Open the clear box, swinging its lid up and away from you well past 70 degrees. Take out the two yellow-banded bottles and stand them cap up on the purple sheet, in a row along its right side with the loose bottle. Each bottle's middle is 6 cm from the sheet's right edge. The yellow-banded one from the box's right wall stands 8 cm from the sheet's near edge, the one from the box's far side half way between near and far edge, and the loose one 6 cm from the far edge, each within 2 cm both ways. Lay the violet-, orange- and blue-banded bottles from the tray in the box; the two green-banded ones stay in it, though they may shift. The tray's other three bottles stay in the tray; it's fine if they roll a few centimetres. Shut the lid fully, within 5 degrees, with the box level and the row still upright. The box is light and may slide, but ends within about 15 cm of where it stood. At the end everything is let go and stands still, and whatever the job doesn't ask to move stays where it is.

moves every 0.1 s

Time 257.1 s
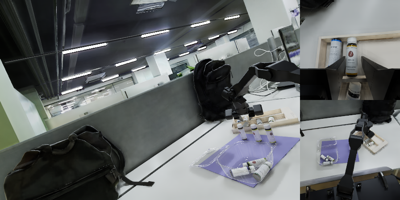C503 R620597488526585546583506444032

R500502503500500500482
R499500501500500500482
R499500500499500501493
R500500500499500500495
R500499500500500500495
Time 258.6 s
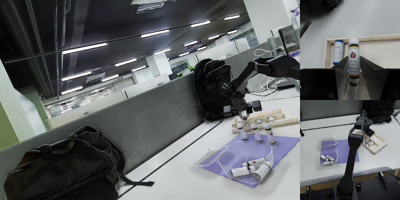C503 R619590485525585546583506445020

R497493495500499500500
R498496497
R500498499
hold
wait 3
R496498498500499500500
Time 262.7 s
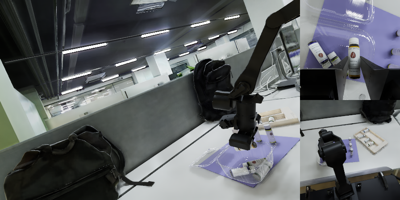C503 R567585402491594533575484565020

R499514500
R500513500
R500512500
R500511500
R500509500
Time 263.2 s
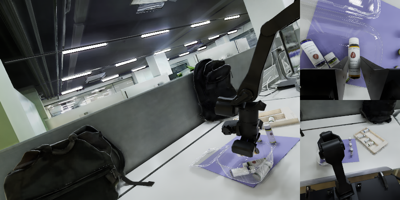C503 R567591403491594533575484565020

R500507500
R500506500
R500503500499499500514
R499501500500499500513
R499500500500499500509
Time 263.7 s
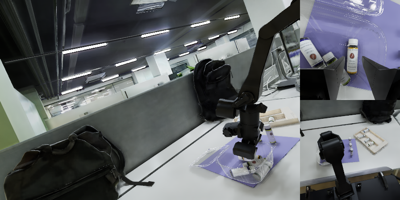C503 R567593403491594533574484565034

hold
hold
hold
hold
R500497500
R500495499
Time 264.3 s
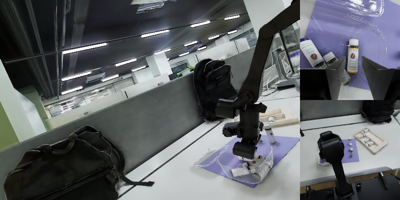C503 R567592402491594533574484565033

R500490500
R500487501
R500486501
R500487500
R500487500
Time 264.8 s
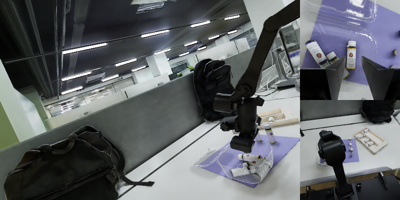C503 R567586403491594533574484566033

R500486500
R500486500
R500487499
R501489500
R500491500
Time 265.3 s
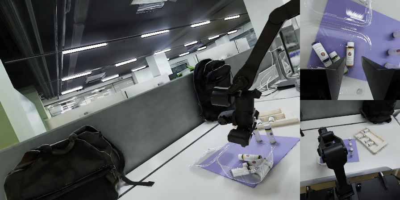C503 R567580402491594532574484566033

R500495500
hold
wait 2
R500500503500501501500
R499498513501505501500
R498496528502510502500
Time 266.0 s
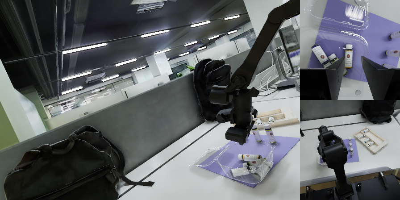C503 R566579406491594534577485563033

R498495542504514503500
R500494553505518504500
R503494563505521505500
R509495571506523506500
R516498577507525506500
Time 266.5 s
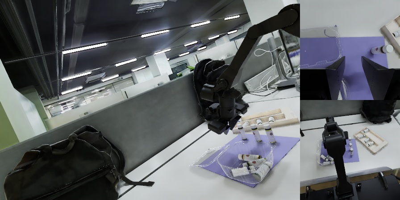C503 R569577435497590544594487532033

R524500580508527506500
R532503580509528507500
R539505577509528507500
R545507572509527507500
R550509565509526506500
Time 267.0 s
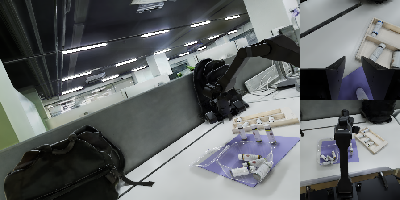C503 R587580471512583555599497484033

R552510557509524506500
R551510548509522505500
R547511538507519505500
R541509529506516504500
R531507520505511503500
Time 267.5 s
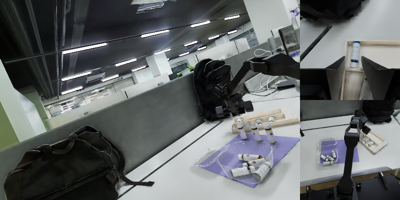C503 R610586491525577559587508452033

R518504511503507501500
R507502504
R502500501
hold
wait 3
R500504500
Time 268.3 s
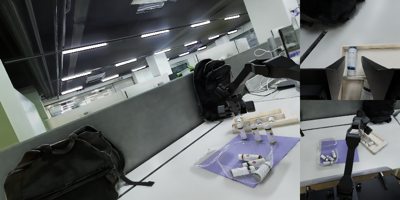C503 R613587492527576559585509449033

R500507501
R499511502500501500500
R499514502
R500514502500502500500
R500513503
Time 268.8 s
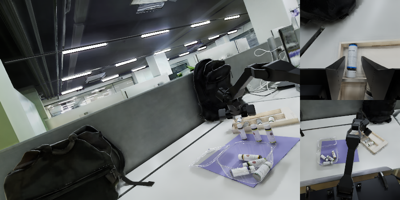C503 R613593493529576559584509447033

R501510504
R503508504
R504507504
R504506504
R502504504
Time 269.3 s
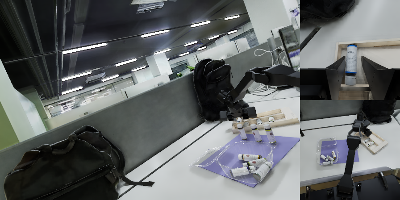C503 R614596495529575559584510446033

R503504503
R502502502499500499482
R501501500500500500482
R500500500500500500493
R500500500500500500495
